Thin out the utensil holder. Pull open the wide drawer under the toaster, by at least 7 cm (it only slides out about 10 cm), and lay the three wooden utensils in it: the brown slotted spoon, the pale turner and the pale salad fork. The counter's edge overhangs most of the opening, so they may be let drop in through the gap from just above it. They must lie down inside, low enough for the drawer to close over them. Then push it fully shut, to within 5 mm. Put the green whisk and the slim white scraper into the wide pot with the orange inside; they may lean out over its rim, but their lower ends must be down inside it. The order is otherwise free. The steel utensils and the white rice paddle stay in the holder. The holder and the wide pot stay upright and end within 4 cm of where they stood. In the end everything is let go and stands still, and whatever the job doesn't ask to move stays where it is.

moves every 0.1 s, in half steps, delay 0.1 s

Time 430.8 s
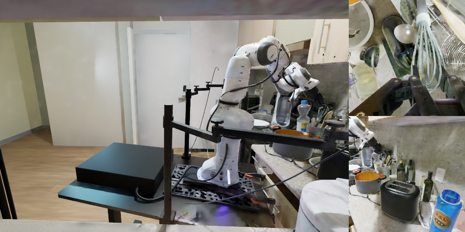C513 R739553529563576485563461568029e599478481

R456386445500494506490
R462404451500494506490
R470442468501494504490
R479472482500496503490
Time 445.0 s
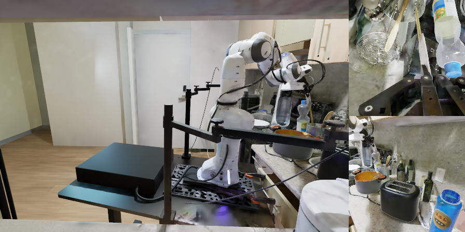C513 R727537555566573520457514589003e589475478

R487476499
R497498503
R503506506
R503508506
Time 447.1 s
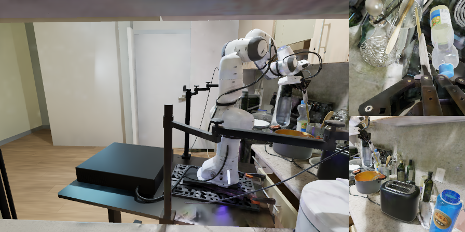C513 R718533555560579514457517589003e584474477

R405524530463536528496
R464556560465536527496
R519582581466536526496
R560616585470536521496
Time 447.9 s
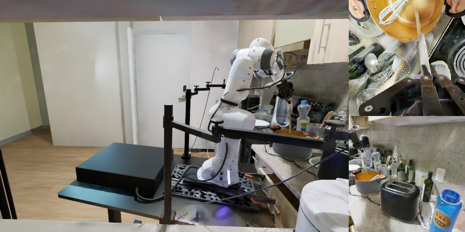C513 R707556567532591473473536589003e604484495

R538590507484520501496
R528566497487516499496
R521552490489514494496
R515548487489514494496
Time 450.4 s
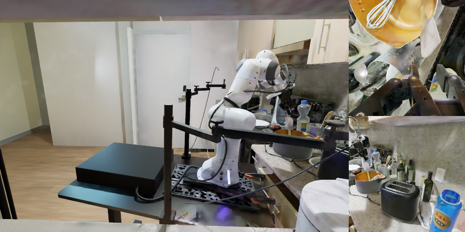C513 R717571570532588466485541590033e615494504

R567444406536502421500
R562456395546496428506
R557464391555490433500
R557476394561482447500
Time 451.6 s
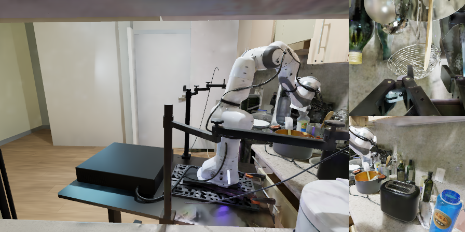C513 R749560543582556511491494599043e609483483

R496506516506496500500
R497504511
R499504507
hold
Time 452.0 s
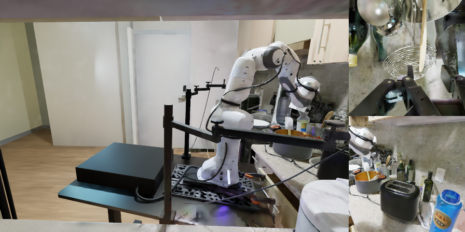C513 R749560545582555513490492599043e610483483

hold
hold
hold
hold
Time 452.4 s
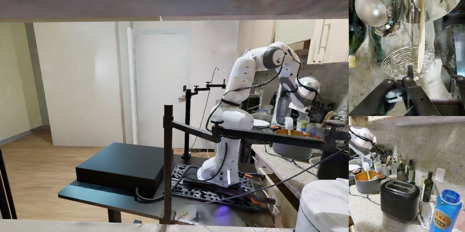C513 R749560545582555514489491599043e610484484

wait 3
R524512504501500501500
R550526510504500501500
R572540512
R586552518
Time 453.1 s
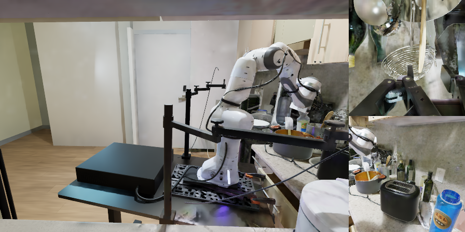C513 R751561545582555514489491599043e612485484

R586554518
R582550517
R564536515504500501490
R547524512503498500490
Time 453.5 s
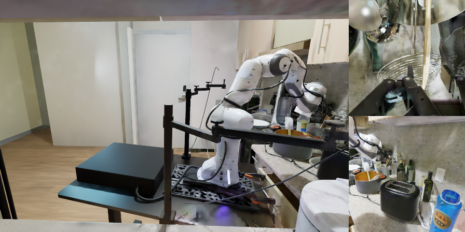C513 R761569547582556514490490599041e621492488

R528508508501498501460
R518498504501498501467
R511492500500500500469
R508492497500498500479
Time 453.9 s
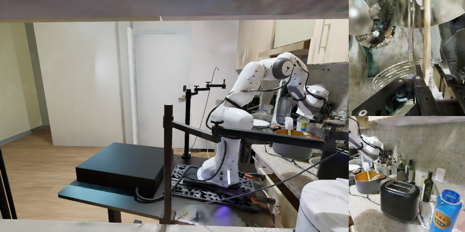C513 R765572549582555515490489599017e625496489

R507494496499498501487
R507496496499498501493
R511478491499500501494
R514460491499498501494
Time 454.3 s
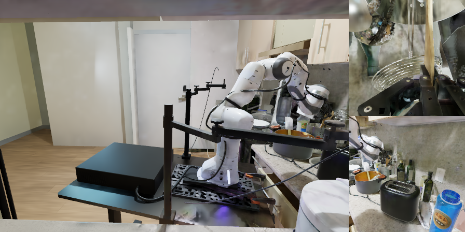C513 R766571549582555515490488599006e625496489

R513428490497498492494
R506404489497500483494
R489380486496500473494
R474362483496502467494
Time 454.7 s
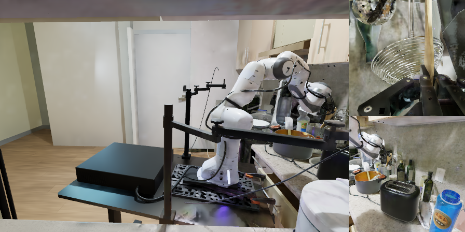C513 R769562548584552516488489599006e625495488

R457354483497504463494
R448352485498506462494
R435358486500508460494
R422368485500508460494
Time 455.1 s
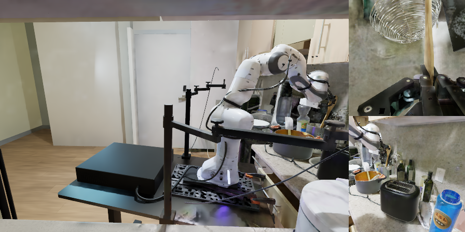C513 R766542548592536516485495599006e617489487

R407378486500508460494
R394386488500506460494
R395404486501506465494
R401420486501504467494
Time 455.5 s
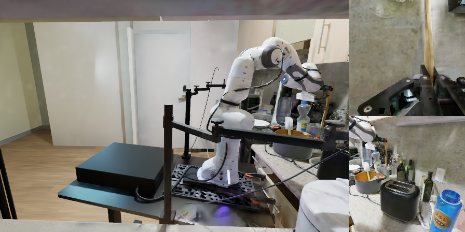C513 R758525549597518515485499599006e606482484

R424448483501504479494
R445472482501504487494
R463488480501504493494
R473494485503502494494
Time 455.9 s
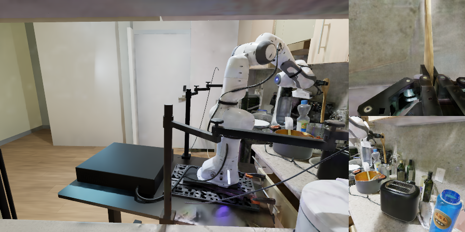C513 R750517549599509514486501599006e597478481

R477494489503502494494
R479492490503502494494
R480492492
R483492494
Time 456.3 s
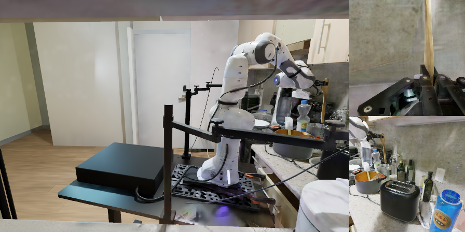C513 R749517547599508513487500599006e596477481

R489494497
R496498499
hold
R504502501
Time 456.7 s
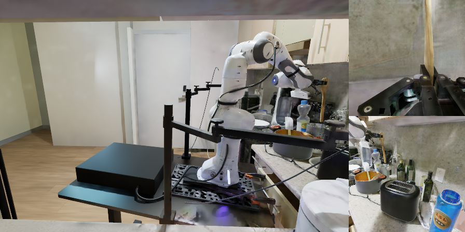C513 R746516547599507513487500599006e594477480

R506502503
R506502503
R506502503
R506502503
R506502503
R506502503
R506502503
R506502503
R506502503
R506500503
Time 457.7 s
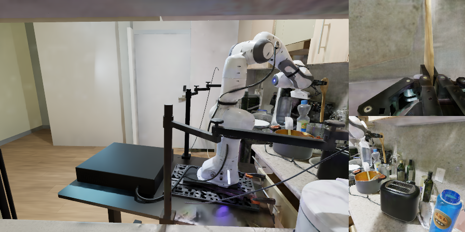C513 R746517547599507513487500599006e594477480

R506498503
R504496501
R504496501
hold
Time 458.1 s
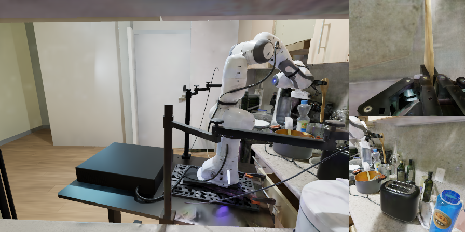C513 R747517547599507513487500599006e594477480

hold
hold
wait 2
R480502492490504510494
R462504482480508517494
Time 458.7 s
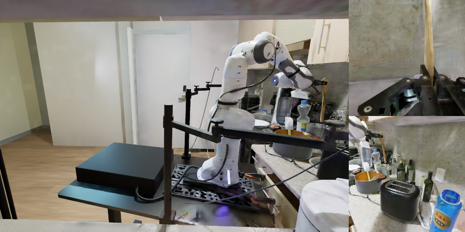C513 R747516547599507512488500599006e594477480

R436510471465510527494
R414512459455508534494
R398528447442506538494
R388542437434504541494
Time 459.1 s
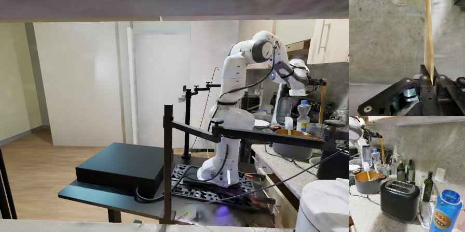C513 R743518545598520505492513599006e591476478

R386562430427500546494
R385574423422500550494
R386582419422496553494
R384584419424494557494
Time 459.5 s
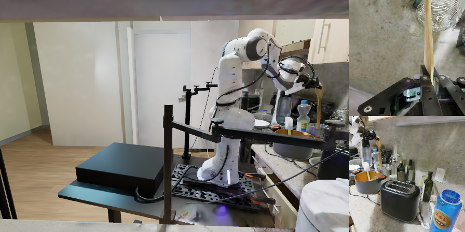C513 R731525537591540494487543589006e583474474

R381586416430488563494
R378586416432484568494
R372588413442478572494
R369590410449474577494
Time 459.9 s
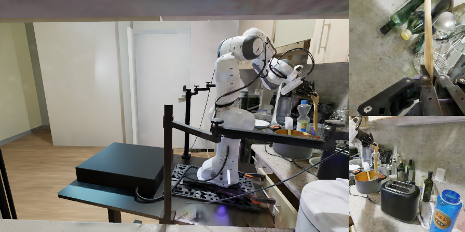C513 R719537527576561479468564570006e577473471

R364594405462468581494
R358594405471462584494
R351596403482458584494
R343596403492454582494
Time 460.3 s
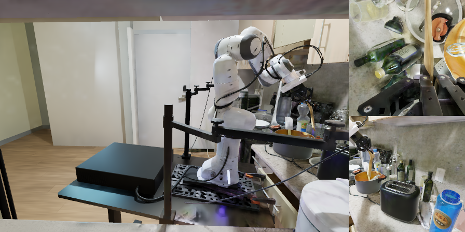C513 R703550514551581473436558551006e572473466

R337594406503450576494
R331592409513450572494
R327590413523450565494
R323590418530450561494e412534399
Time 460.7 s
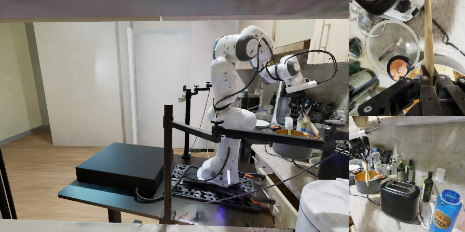C513 R685563499523595478411529534006e567475457

R321590425536452552494e402544394
R323590429540454545494
R329598434543458537494
R331604440545460531494
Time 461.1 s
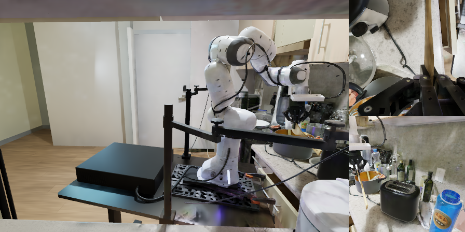C513 R665576485499600492401501517006e558478446

R348618457544466524494
R367630472541470518494
R405634493530478510494
R438636506521482504494
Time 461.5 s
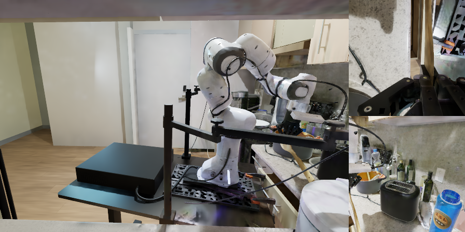C513 R646593474485599508401485503006e550484437

R462630516513488501494
R473628516507490501494
R482626513504492501494
R484626510503492503494
